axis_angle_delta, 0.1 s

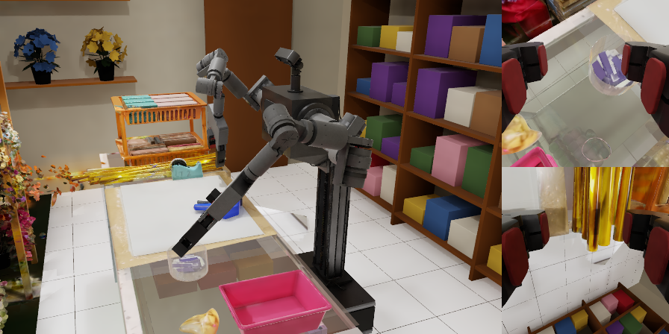R 334 -354 103, -9 -53 -84, 4 -84 53, 106. L 675 556 167, 50 -41 -76, -64 -77 0, 106. Base. Head 0 50. Camera 913 1746 832, -32 -88 -34, -94 34 0

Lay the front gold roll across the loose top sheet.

right position: 0.0 -0.8 0.1; rotation: -0.78 -0.52 -0.34 2.5
left position: 0.0 0.0 0.0; rotation: -0.05 -0.87 0.49 0.1
base: 0.0 0.0 0.0
head: 0.0 -0.1
